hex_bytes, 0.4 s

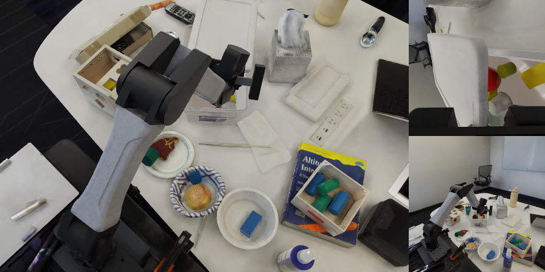R 25 705 602, 9 57 82, -12 82 -56, 15. Camera 836, 1 89 46, 100 -1 0

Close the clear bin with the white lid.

7F59435A77E575078EFFF
